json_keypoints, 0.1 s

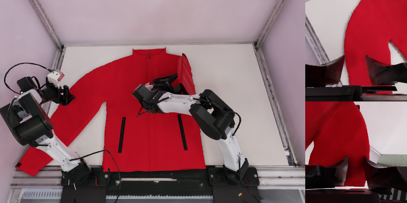R 384 -90 168, 83 -54 -13, 41 45 79, 44. L 383 444 67, 71 -43 -55, -50 -86 2, 67. Camera -170 -1 954, 49 3 -87, 0 -100 -3
{"right": {"points": [284.4, -25.8, 184.2, 371.0, -104.8, 142.9, 397.7, -76.0, 193.9]}, "left": {"points": [296.8, 496.0, 133.3, 360.6, 406.7, 68.0, 404.7, 482.2, 66.3]}}

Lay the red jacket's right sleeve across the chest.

{"right": {"points": [284.4, -25.8, 184.2, 368.3, -107.7, 137.7, 400.4, -73.1, 199.1]}, "left": {"points": [296.8, 495.7, 133.1, 360.4, 406.2, 67.8, 404.6, 482.1, 66.0]}}
